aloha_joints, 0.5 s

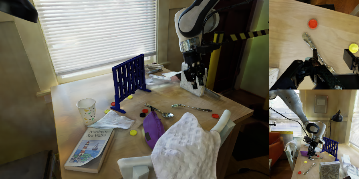R joints 23 20 -20 -126 13 123 -1, 452 41 147, -36 6 -93, 8 100 3, 53. Camera 174 731 510, 63 -61 -47, -72 -70 -6
[0.405, 0.350, -0.357, -2.195, 0.235, 2.145, -0.026, 0.60]

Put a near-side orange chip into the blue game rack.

[0.334, 0.558, -0.327, -2.103, 0.303, 2.002, -0.061, 0.61]
